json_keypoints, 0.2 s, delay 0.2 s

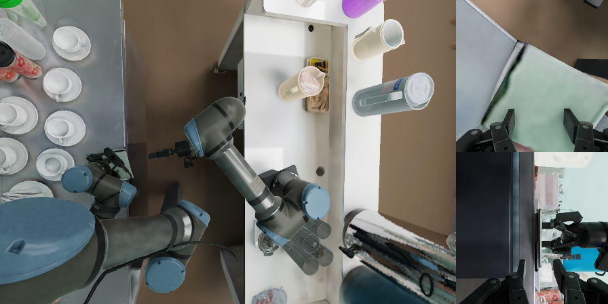R 333 235 4, 13 99 0, 0 0 100, 41. L 351 405 18, 1 0 -100, -94 -35 -1, 65. Camera 353 87 972, -13 -20 -97, -33 -92 23
{"right": {"points": [317.9, 115.6, 4.0, 333.1, 234.6, -26.7, 333.2, 234.6, 34.7]}, "left": {"points": [350.5, 404.6, 137.7, 311.3, 390.2, 17.4, 390.9, 419.9, 18.0]}}

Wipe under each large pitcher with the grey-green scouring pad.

{"right": {"points": [318.2, 115.6, 4.0, 333.4, 234.7, -26.7, 333.4, 234.7, 34.6]}, "left": {"points": [365.3, 379.6, 136.5, 325.2, 364.3, 16.7, 404.4, 394.8, 16.4]}}
